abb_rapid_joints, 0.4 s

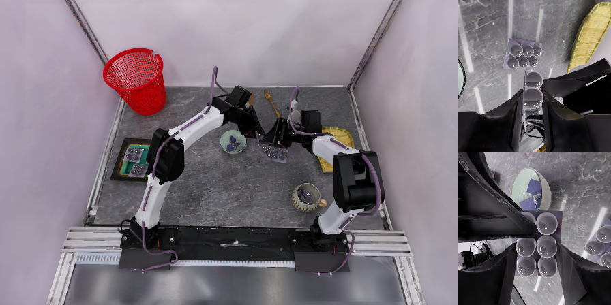R joints 6 95 52 0 -45 26, 358 -130 118, 44 77 -47, 24 -60 -76, 50. L joints -38 131 116 -41 19 -58, 385 -106 125, 21 -60 -77, 16 -76 63, 22. Camera -170 -23 956, 49 4 -87, 2 -100 -4
T_ROB_R: MoveAbsJ [5.8,95.0,52.1,0.1,-45.1,25.8], vmax, fine, tool0;
T_ROB_R: g_MoveTo 49.8;
T_ROB_L: MoveAbsJ [-38.1,130.9,116.0,-40.7,19.3,-57.7], vmax, fine, tool0;
T_ROB_L: g_MoveTo 21.9;

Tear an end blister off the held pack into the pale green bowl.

T_ROB_R: MoveAbsJ [6.0,94.8,52.2,-1.4,-45.1,25.8], vmax, fine, tool0;
T_ROB_R: g_MoveTo 43.3;
T_ROB_L: MoveAbsJ [-36.9,130.1,119.5,-61.6,1.4,-54.0], vmax, fine, tool0;
T_ROB_L: g_MoveTo 16.8;
